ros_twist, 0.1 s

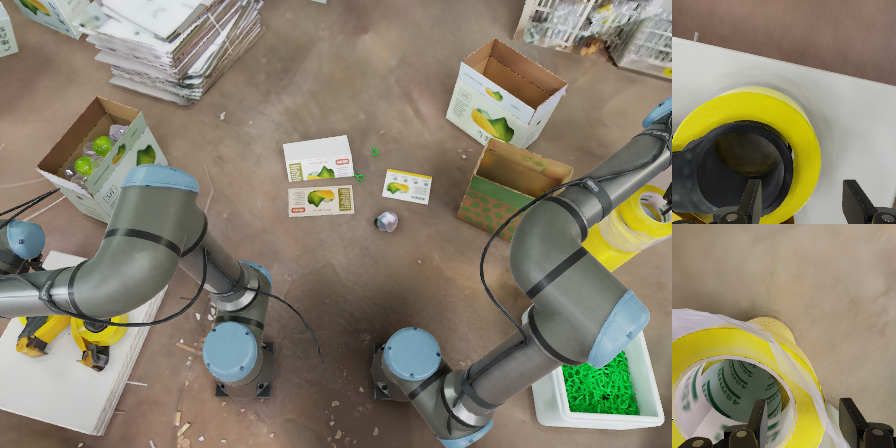R 292 -813 310, 1 0 -100, -74 -67 -1, 51. L 176 710 162, 0 0 -100, 100 -1 0, 54. Camera -231 -43 1269, 46 1 -89, 1 -100 -1

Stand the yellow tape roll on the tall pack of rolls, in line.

right_twist: {linear: {x: -0.001, y: 0.000, z: 0.033}, angular: {x: 0.00, y: 0.00, z: 0.00}}
right_gripper: {position: 0.052}
left_twist: {linear: {x: 0.000, y: 0.000, z: 0.000}, angular: {x: 0.00, y: 0.00, z: 0.00}}
left_gripper: {position: 0.054}
